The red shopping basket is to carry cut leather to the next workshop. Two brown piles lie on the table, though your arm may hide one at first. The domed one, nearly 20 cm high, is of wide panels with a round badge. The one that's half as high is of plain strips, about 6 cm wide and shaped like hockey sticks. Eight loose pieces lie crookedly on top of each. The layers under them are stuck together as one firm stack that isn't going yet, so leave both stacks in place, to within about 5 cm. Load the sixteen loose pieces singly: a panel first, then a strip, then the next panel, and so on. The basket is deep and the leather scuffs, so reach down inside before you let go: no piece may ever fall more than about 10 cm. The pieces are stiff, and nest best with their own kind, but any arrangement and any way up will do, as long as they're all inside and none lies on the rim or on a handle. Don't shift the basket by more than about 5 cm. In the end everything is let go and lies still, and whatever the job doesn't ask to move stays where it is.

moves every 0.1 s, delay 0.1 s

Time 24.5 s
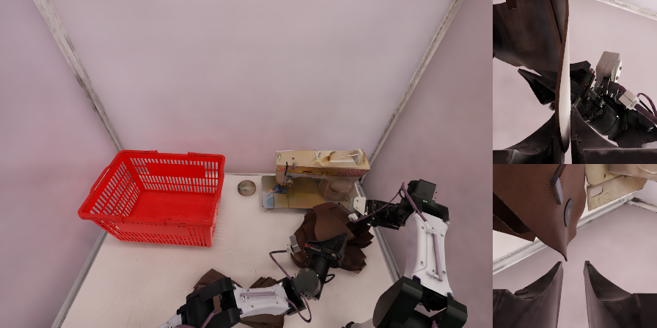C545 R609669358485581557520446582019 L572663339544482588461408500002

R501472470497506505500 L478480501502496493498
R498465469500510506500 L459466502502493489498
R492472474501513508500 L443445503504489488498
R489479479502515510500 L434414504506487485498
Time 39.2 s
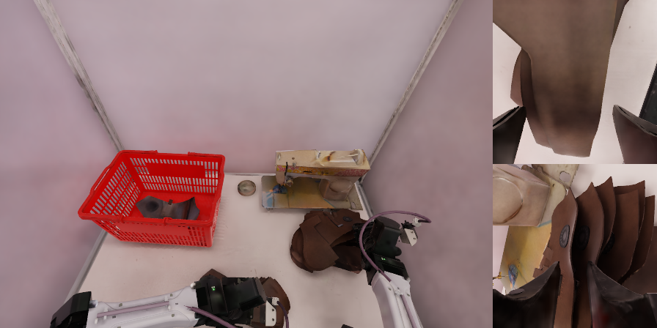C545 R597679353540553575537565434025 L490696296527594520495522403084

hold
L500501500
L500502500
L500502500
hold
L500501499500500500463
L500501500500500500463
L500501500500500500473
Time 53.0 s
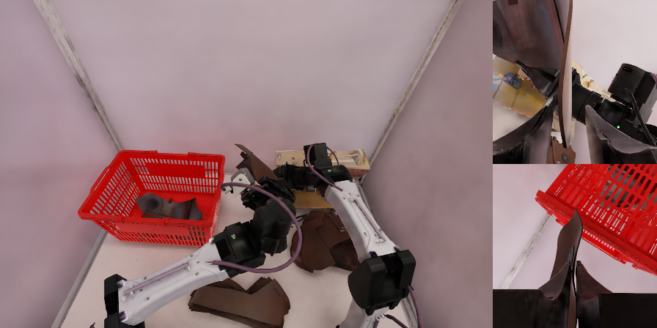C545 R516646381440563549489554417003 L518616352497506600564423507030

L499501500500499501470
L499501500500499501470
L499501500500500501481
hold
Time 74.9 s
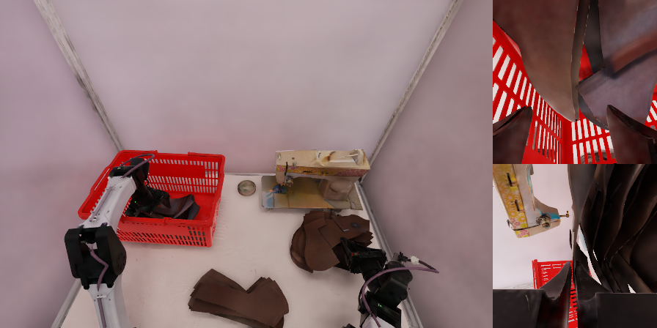C545 R580678342501525597507597475002 L416691372498599513535489593072

R489486505494497509499 L507463494500498499500
R483473510492496513499 L521442506509497500500
R478468512490494515499 L535431517517496500500
R477472512488495516499 L552432511521496500500
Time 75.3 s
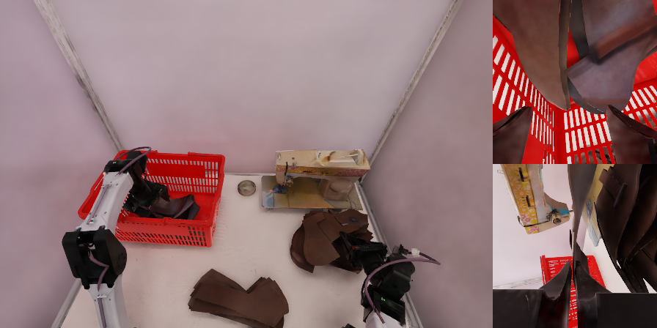C545 R576668346494525597504597475002 L420679376497598522533480592072

R479477510486496516499 L561429504523495500500
R480483507484497516499 L562425491526493499500
R481485505484498516499 L560420485530492499500
R482487503483498516499 L559423478531491498500
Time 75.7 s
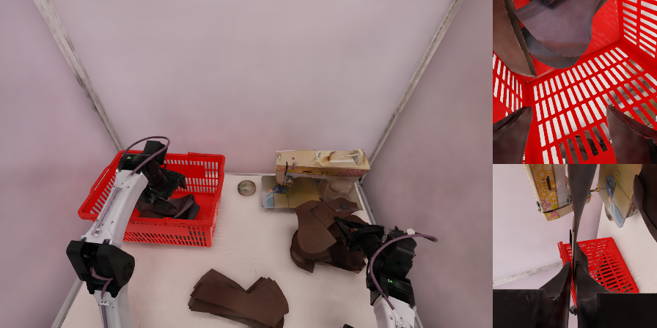C545 R570656350483531594495595468002 L442662374498591540534463586072

R481489502482499516499 L558430474531490497500
R482491502481499516499 L558438473531490495468
R481492503480499516499 L557443473532490493468
R481494503479499515499 L555444471534490491477
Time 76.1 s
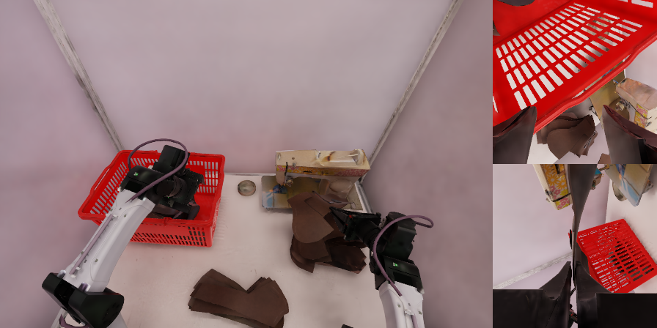C545 R565649353477537590486590460002 L461647364499580560532443576052

R481495504479500515499 L554441470536489489500
R480495504478500514499 L553440467537489486500
R480496505478501514499 L553439466538489484500
R479496506478501512499 L551442463538488482500
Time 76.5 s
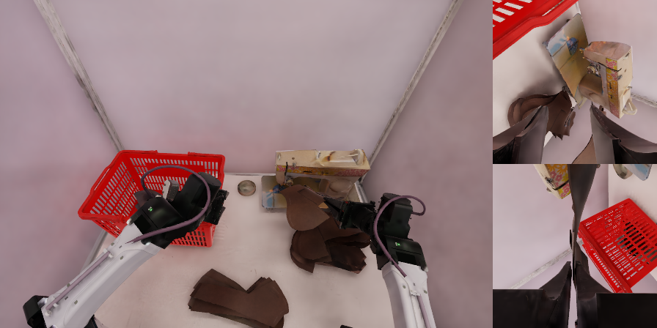C545 R559642357469545584478582448002 L483635349505559581527421556040

R477497506478501512499 L549443460537487480500
R474496507479500510499 L547445457536486477500
R471494507481500509499 L544445454534484474500
R459486500487495506499 L544455454528484473500
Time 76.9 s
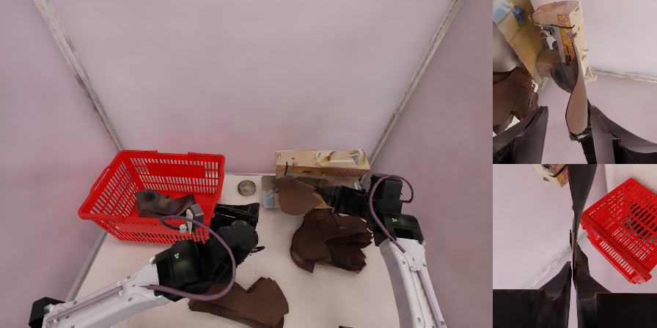C545 R551635363461553576472571436002 L506622330512525596511404524040

R449480493492491504499 L548467455522485473500
R447478482496488502499 L537484477514488481500
R452478477499488502499 L524494496508491487500
R467489479498492501499 L504495515504492493500
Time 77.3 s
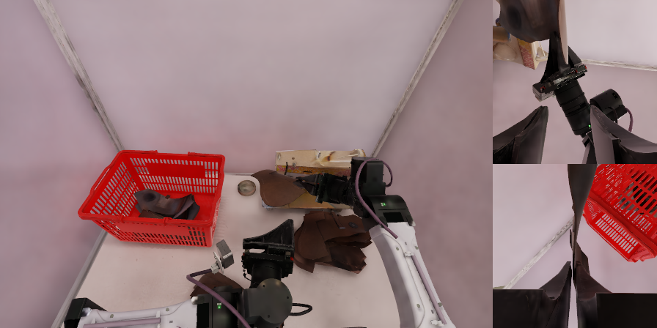C545 R535626362451551570478571433002 L522617318509507599491401507040

R478497483496495500499 L492493523502493496500
R490503489495498500499 L491496519501495499500
R497504492495500499499 L496499512
R500507495495501499499 L500500505
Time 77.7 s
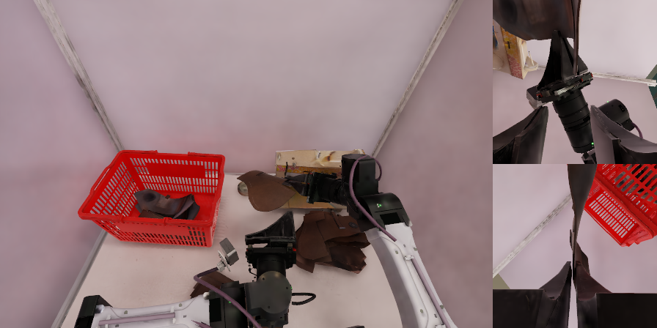C545 R528622358445549568483573433002 L521615323502504600485401504040

R501508495495501499499 L501501503
R500509496495501499499 L501501503
R500509496495501500499 L501501503
R500508496495501500499 L501501503
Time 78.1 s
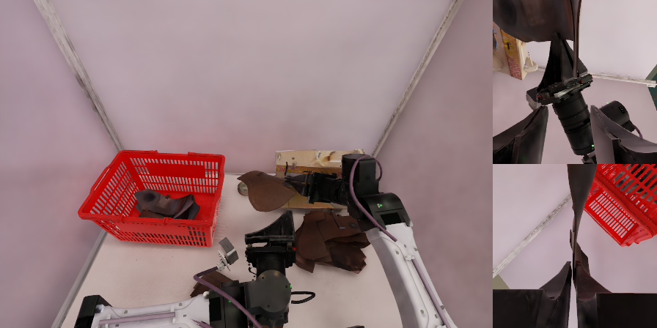C545 R528622357445550567483572433002 L521615323502504600485401504040

R500506497496501500499 L501501503
R500505498
R500502499
L500498500
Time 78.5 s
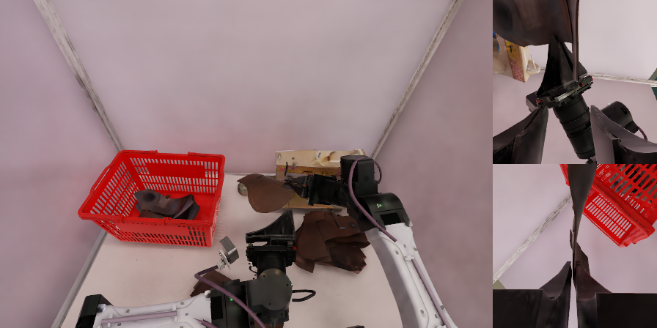C545 R528624357446552566482569430002 L521616324502504600487401504040

L499497499
L500498499
L499498500
L499498500
L499498499
L499498500
L500498500
L500498500
L500498500
hold
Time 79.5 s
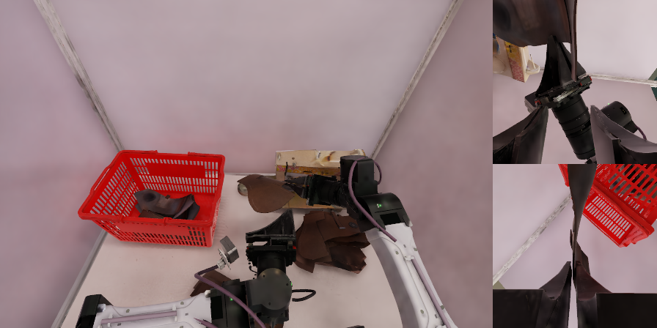C545 R528624357446553566482569430002 L521616324502504600487401504040

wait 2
L498500513498500500500
L496500527497501500500
L495501535496501501500
L499508534495503503500
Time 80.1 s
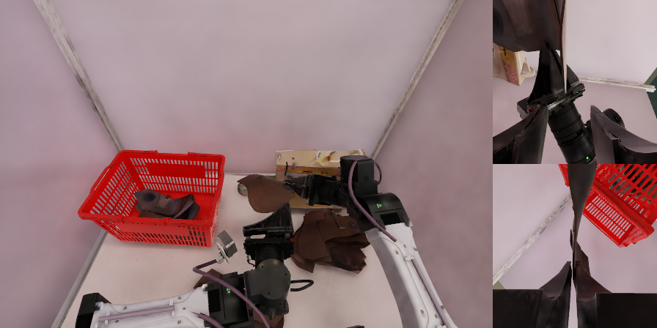C545 R528624357446553566482569430002 L519613329500504600484401504040

L505513523495504504500
L509515515495505504500
L508514507496504504500
L507512503497503503500
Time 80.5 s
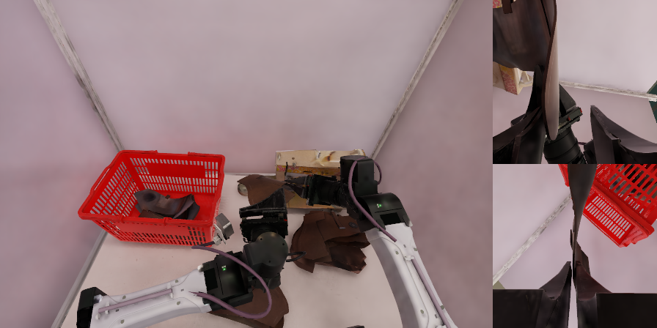C545 R528624357446553566482569430002 L518613337500507600484402507040

L505510501498502502500
L504508500498502502500
L504507500
L503507500499501502490
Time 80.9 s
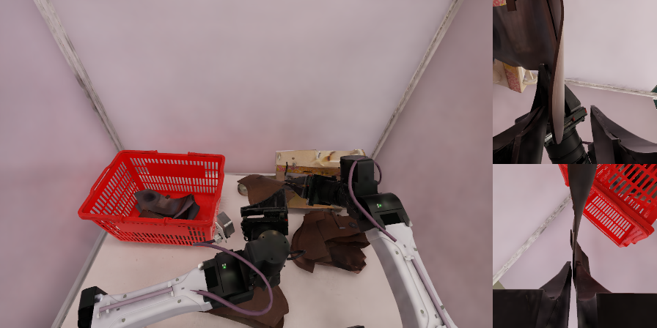C545 R528624357446553566482569430002 L518614337502509600486401509040

L503506501499501501490
L502505501499500501492
L501504501
L500502500
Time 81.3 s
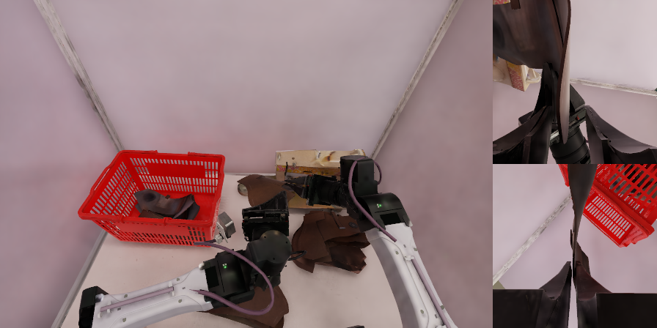C545 R528624357446553566482569430002 L519615337503510599487401510030

hold
L499497500501500499470
L499496500501500499470
L499497500501500499481
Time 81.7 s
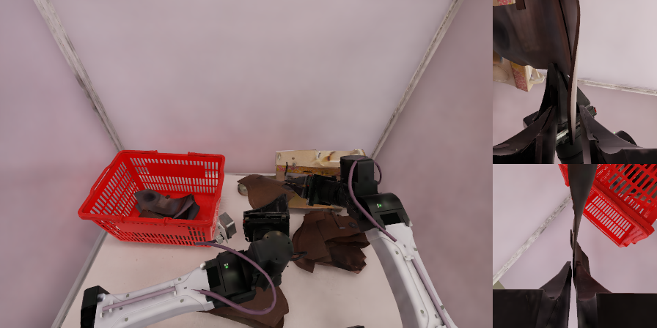C545 R528624357446553565482569430002 L519616338503510599487401510011

R500497500
R500498500
R500498500
R500498501
R500498500
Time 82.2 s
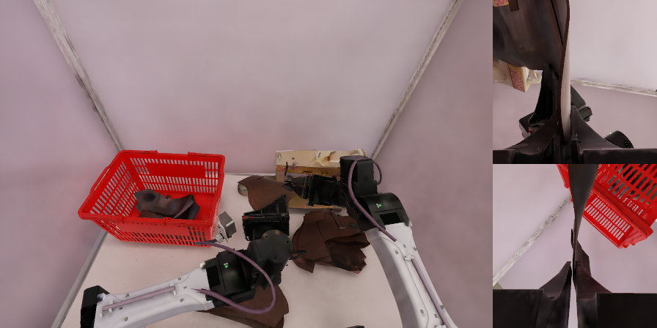C545 R528624357447553565482569429002 L519615338502510599486401510002

hold
hold
hold
L499501499
